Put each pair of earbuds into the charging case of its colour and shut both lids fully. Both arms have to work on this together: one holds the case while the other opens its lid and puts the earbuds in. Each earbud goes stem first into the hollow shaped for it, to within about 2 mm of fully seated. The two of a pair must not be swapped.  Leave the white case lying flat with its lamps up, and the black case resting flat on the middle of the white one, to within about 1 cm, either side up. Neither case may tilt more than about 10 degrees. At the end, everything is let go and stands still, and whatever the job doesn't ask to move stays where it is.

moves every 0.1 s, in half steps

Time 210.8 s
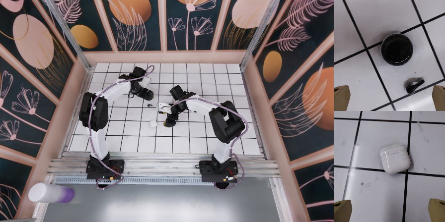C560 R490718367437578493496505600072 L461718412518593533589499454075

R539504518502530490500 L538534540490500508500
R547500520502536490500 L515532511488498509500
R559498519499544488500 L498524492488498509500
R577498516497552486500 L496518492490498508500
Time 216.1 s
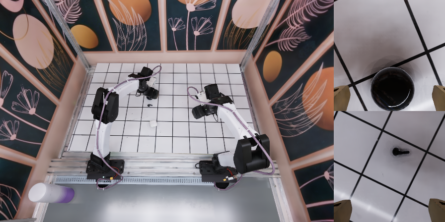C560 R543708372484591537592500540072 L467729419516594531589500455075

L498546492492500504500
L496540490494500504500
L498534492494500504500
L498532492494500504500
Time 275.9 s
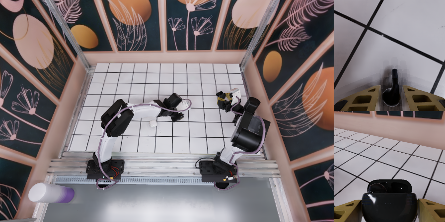C560 R573703395451521584587503550050 L514732380548584526540506408015

R401500475504466504490 L463408514523524485500
R401496473506468504490 L465406516523524485500
R401496473506468504490 L463408516523524487500
R427496475506476504490 L487414519521520485500
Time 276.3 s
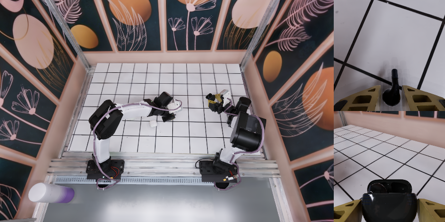C560 R558704392436519575577504564050 L502728378547585524532509406015

R429496477504478504490 L485416517521520485500
R425498476504476506490 L479416515521520485500
R407504472502470506490 L460414510522522489500
R429508475500478506490 L479416519521518485500
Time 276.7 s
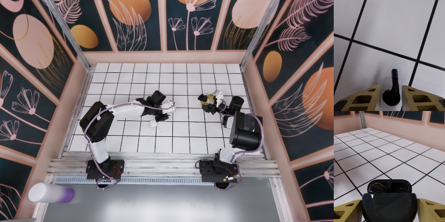C560 R546703390426515566567501574050 L493725377546586523525512404015

R431512477498478506490 L481414519521518485500
R427514477496478506490 L475420513519520487500
R411516474496472506490 L456422510520522491500
R433512477496478506490 L475424515520518489500
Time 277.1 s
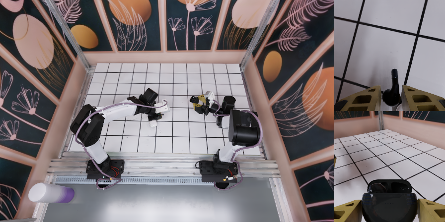C560 R536703388419514557557502582050 L485721375545587521520514403015

R435512477496480506490 L475424513522520489500
R431510477498478506490 L470426509520522489500
R413510474498472506490 L454426506520522491500
R435508481498480504490 L473428513520518489500
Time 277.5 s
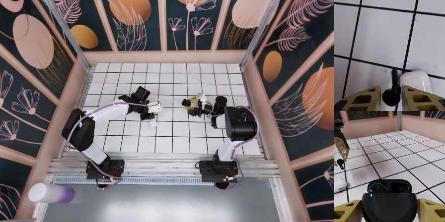C560 R522706384411512543544504590050 L474716374543588520513516402015

R437502485500480504490 L473430511520520491500
R431496489504478506490 L468434508520522493500
R415498488502472506490 L452432508520524493500
R435498489502480506490 L469434511520520491500
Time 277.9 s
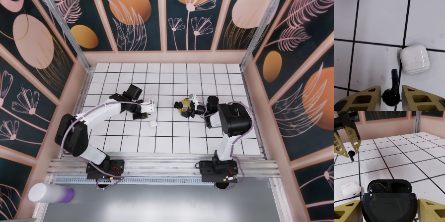C560 R511707382405510531531505595050 L465712373541589519506518402015

R437496489502480506490 L468436510520522491500
R433498489502480506490 L464438506520522493500
R415502486502474506490 L450434504522522495500
R435500487500480504490 L468438508522520493500
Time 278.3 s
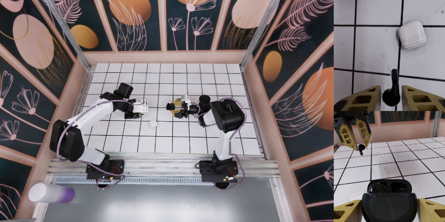C560 R499707380402508518519504598050 L455709372539590519500521402015

R437500487500480504490 L470440505520522493500
R433500487500478504490 L468444506518524495500
R415506484500472504490 L454438508520524497500
R435506483498480504490 L473436513522520493500
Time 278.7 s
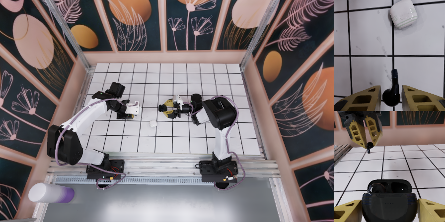C560 R488708378400505505505502600050 L446707369537592516493520402015

R437506483498480504490 L489434519526520493500
R433506485498478504490 L499432524526520493500
R415506484498472504490 L495428530528520493500
R435506485498480502490 L500430534528514491500
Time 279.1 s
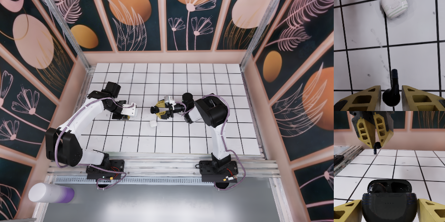C560 R477708376400503492492500600050 L442706367535593514485520403015

R437508483496480502490 L516436535525512489500
R433512483496478502490 L532440537525512489500
R421514484496474502490 L540440542525510489500
R435514481494478500490 L540444542525510489500
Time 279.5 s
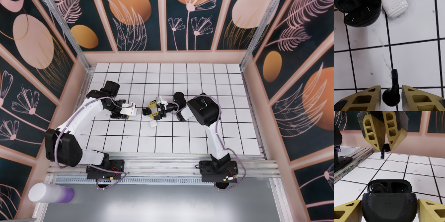C560 R466708374402501479479497598050 L442704368536592514482522404015

R465510486492488498490 L550454546524508489500
R490510494492498496490 L556462549522504489500
R498512500492502496490 L561466553520502489500
R496512500492502496490 L557462559524498489500
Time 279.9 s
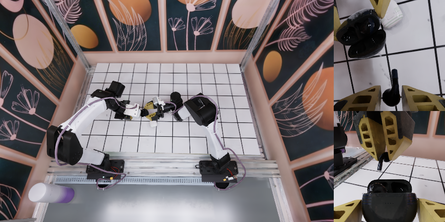C560 R463708373403500475475497597050 L447705366535593511478519404015

R496512500492502496490 L545456562525496489500
R496512500492502496490 L539458560527496489500
R496512502494502496490 L537460560525496487500
R498510500494502496490 L539466558525498487500
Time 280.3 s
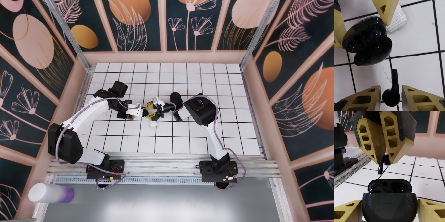C560 R463709373403500475475499597050 L449706368535593512479520404015

R498506502 L539470556523498487500
R498504502 L541474554523498487500
R498504502 L539476552522498489500
L534476548522498489500
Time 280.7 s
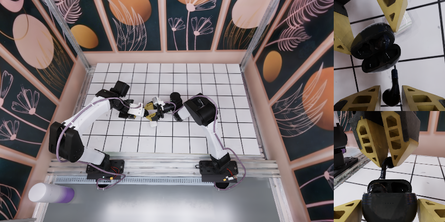C560 R463710373403501475475501597050 L451707369536593513479522405015

L528474547522498489500
L526470545522498489500
L526472543520498489500
L526470541520498489500
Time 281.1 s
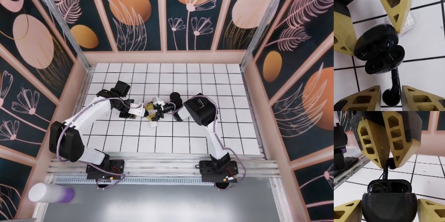C560 R463710372403501475475502597050 L452707370536592514479523405015

L526470541520500489500
L524472537518500489500
L522474535516500489500
L519474531514500491500
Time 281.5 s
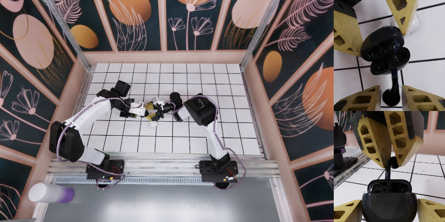C560 R463710373403501476476502597050 L452706371536592517480526405015

L519476529514500491500
R500496498 L517480521510502492500
R500498498 L506494504
L498502492
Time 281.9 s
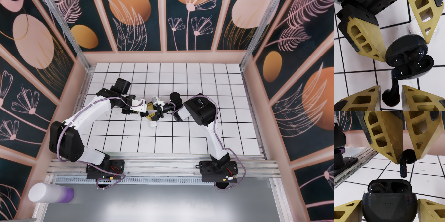C560 R463710373403501476476502597050 L455703376540589524481533408015

L496504490
L496504490
L496504490
L496504490
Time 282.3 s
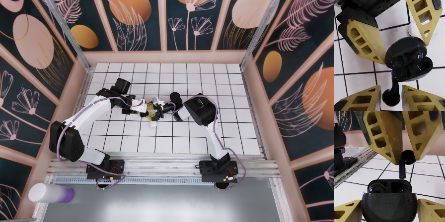C560 R463710373403501476476502597050 L456703376541588523481533407015

L494504492
L494504492
L496504494
L498502496
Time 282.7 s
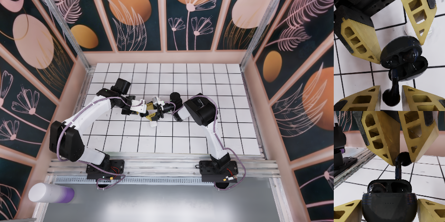C560 R463710373403501476476501597050 L455703375540589521481531407015

hold
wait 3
L504504504
L510506506
L514510507
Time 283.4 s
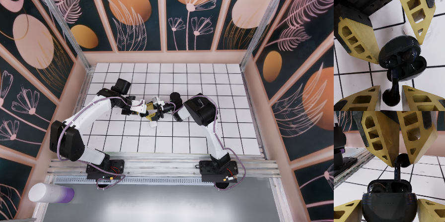C560 R463710373403501476476501597050 L455704374540590520481530406015

L514510509
L516508509
L517506511506498500500
L515506513506498498500
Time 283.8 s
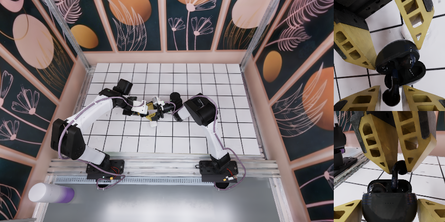C560 R463710373403501476476501597050 L457705374540590519479529407015

L511506514506496500500
L507506514504494500500
L507506512504494500500
L505504512504494500500
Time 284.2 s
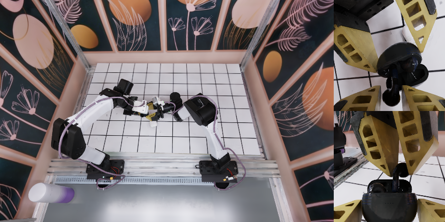C560 R463710373403501476476501597050 L457705375540590519479529407015

L504504510504496500500
L504504510504496500500
L502504510
L500506506
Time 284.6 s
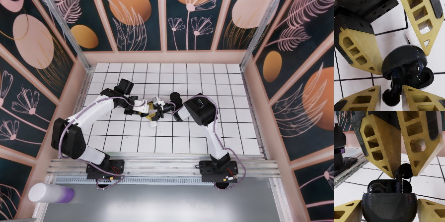C560 R463710373403501476476501597050 L458705375541589521480531407015

L498506502
L496506500
L496506496
L496506496
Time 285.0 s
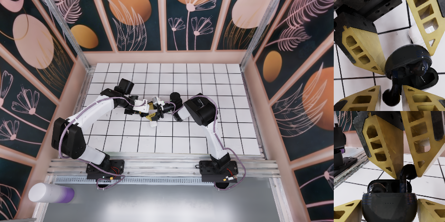C560 R463710373403501476476501597050 L458705376540589522481532407015

L498506496
L498502498
hold
L504502498
L508502496
L512504495
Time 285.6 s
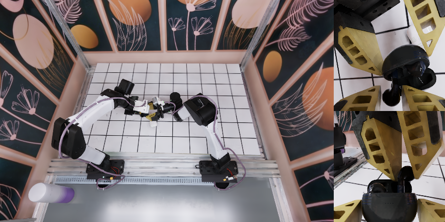C560 R463710373403501476476501597050 L459706376540589521480531407015

L514504497
L510504500
L508506502
L508506504
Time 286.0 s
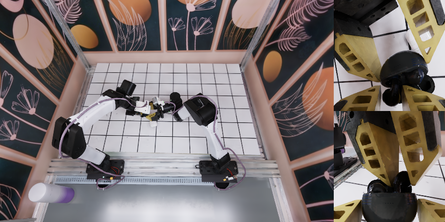C560 R463710373403501476476501597050 L460707375540589521480531407015

L508506504
L506504504
L504502502
hold
hold
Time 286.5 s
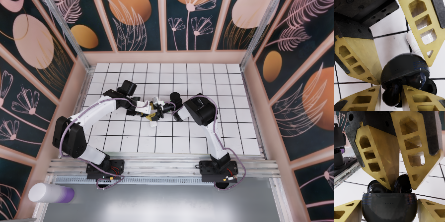C560 R463710373403501476476501597050 L461707375540589521481531407015

L500498504502500500514
L498496506500500500511
L498496504500500500506
hold
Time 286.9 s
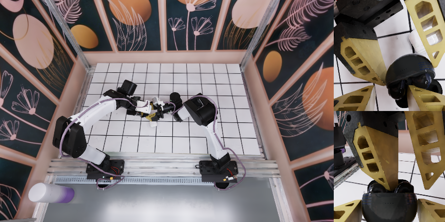C560 R463710373403501475475502597050 L461707376540589523481532407026

L496498500
R500496500 L496498500
L496498500
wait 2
R500496500 L500496498
R500496500 L500496498
R500496500 L500496498
R500496500 L500496498
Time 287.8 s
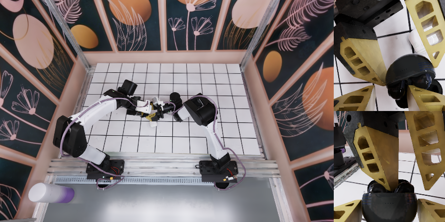C560 R463710373403501475475502597050 L461707376539589522481531407025

R500496500 L500496498
R500496500 L500496498
R500496500
R500496500
hold
hold
R500496500
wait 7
L496494500
L494490500
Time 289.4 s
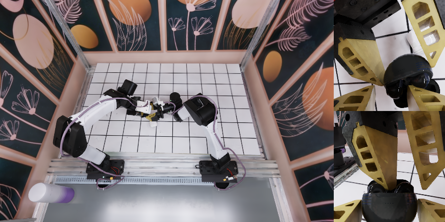C560 R463710373403501475475502597050 L461707376540589521480530407025

L490484498
L486478499
L482470497
L480462495
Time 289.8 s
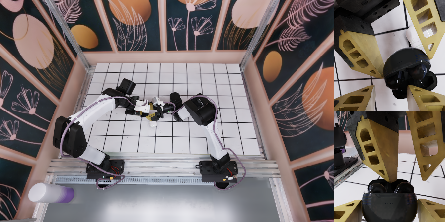C560 R463710373403501475475502597050 L459705376539590520480529406025

L476454493
L474450491
L477470485493490488500
L481490481485480481500
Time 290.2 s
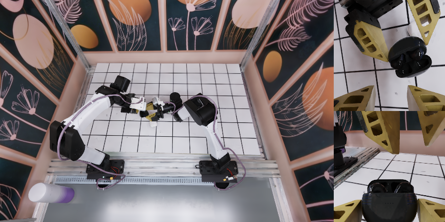C560 R463710373403501475475502597050 L455699376541589522483531406025

L485508477477472473500
L489524471469466469500
L493530470466464468474
L497524476468464465474
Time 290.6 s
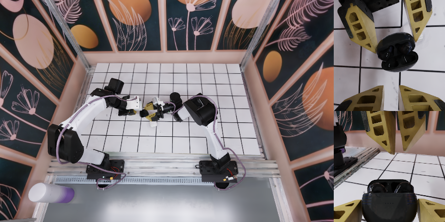C560 R463710373403501475475501597050 L451702372548586516501517402004

L499520482472462463491
L501520486474462463500
L504528492481468469500
L508532496487476477500
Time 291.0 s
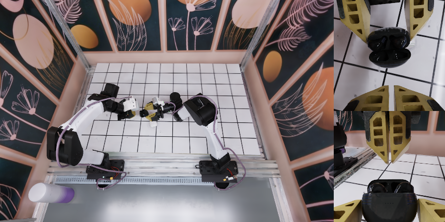C560 R463710373403501475475501597050 L450707369557581513519503402000

L510530502493484482500
L514526505497488486500
L514520509502492490500
L514520509502494492500
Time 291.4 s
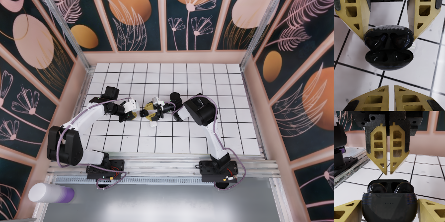C560 R463710373403501475475501597050 L451710369560579514523500403000

L516522507500496494500
L518526503
L516532501
L516534497
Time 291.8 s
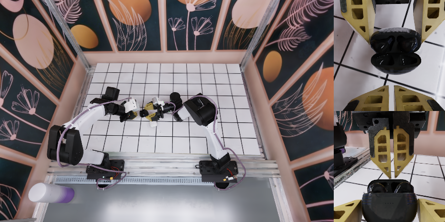C560 R463710373403501475475501597050 L452711370561578516525501403000

L516528497
L514522497
L512520497
L510520496
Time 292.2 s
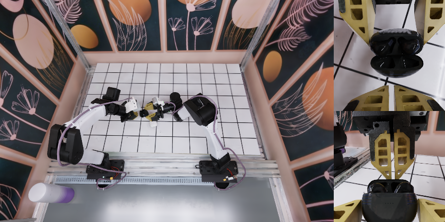C560 R463710373403501475475501597050 L452712371561577517525501403000

L510522494
L508518494
L504510498
hold
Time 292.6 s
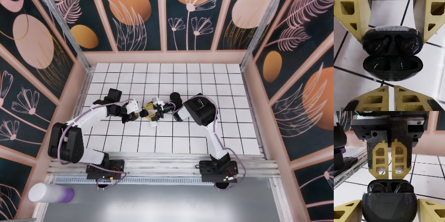C560 R463710373403501475475502597050 L453714370561577515525499403000

hold
hold
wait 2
L508494500
L516488501
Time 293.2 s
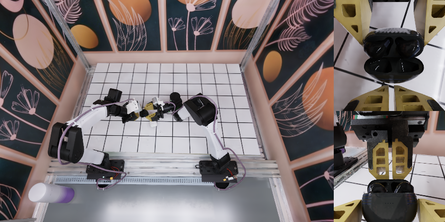C560 R463710373403501475475502597050 L454714370562577515525499403000

L522480505
L523470511
L527460515
L529450519506500498500
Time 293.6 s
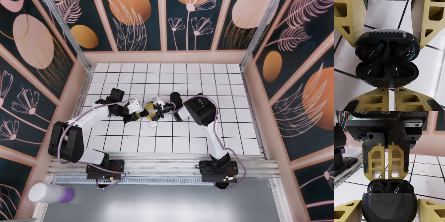C560 R463710373403501476476501597050 L455715369559579514527496404000

L533446518508502496500
R498504496 L535442516508504494500
R496506494 L537438516510506492500
R496506494 L539434516512508489500
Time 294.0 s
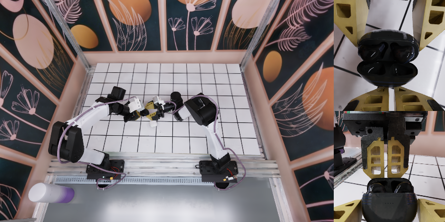C560 R464709374403501476476501597050 L455712370556582514529496404000

R494506492 L533430514511508487500
R494506490 L527426513511508487500
R492506490 L514418507511508487500
R492506490 L502414504511508487500
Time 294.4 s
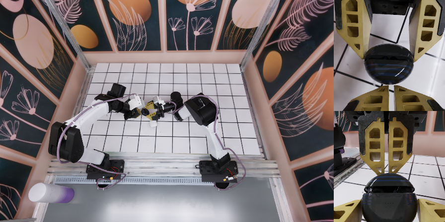C560 R463709373403501476476501597050 L457707371558580513528496404000

R494506492 L496430500510506492500
R500506500 L494446498510506494500
R504506506 L492462498508504498500
R506506510 L490468500508502500500
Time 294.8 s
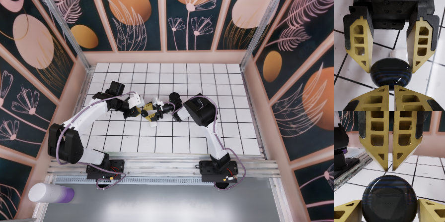C560 R462709371403501474474501597050 L458703370561578512526495404000

R506506508 L492468502510502500500
R504506508 L492466504510502500500
R504506506 L492470504510502500500
R502506504 L494480504506500500500
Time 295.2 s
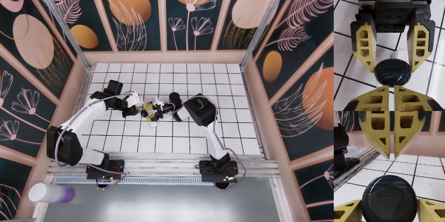C560 R462709372403501474474501597050 L457699371562577515525499403000

R502506504 L498494500
R502506502
R500506502
R500504500
